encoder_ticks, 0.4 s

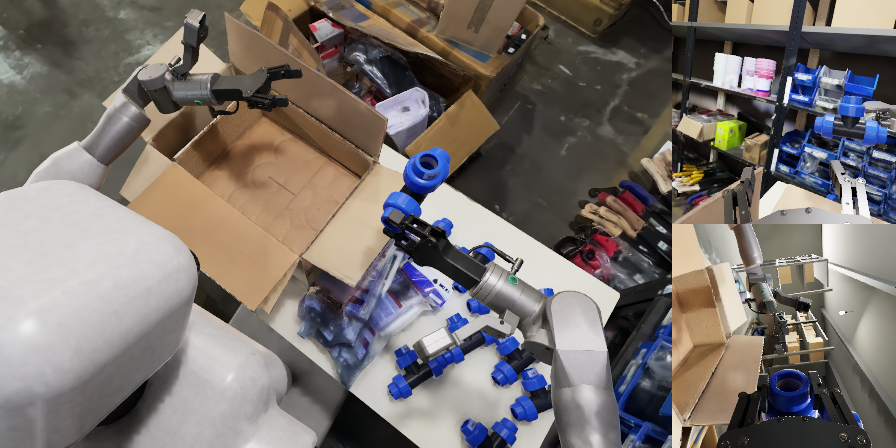R joints 73 87 -90 -108 -24 -60 -24, 328 -145 501, 10 100 0, 9 0 100, 38. L joints -15 42 12 -94 -66 16 -56, 466 125 489, 33 -91 25, -93 -27 26, 72. Camera 108 -176 1058, 30 18 -94, 50 -86 0
2881,3036,1020,824,1773,1370,1773,38,1872,2531,2186,981,1297,2226,1411,72

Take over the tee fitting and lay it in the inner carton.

2881,3036,1020,824,1773,1370,1773,0,1629,2506,2440,989,1254,2214,1452,72
